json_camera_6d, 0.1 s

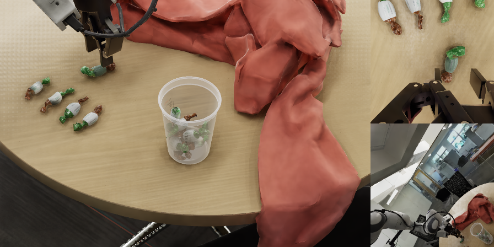R -149 -123 1071, -2 66 75, -61 -60 52, 44. Camera 768, 1 -66 -75
{"arm": {"position": [-0.149, -0.123, 1.071], "rotation": [-0.792, 0.448, -0.414, -0.610, -0.601, 0.517], "gripper": 0.044}}

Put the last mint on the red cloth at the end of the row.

{"arm": {"position": [-0.149, -0.111, 1.082], "rotation": [-0.825, 0.417, -0.381, -0.565, -0.620, 0.544], "gripper": 0.044}}
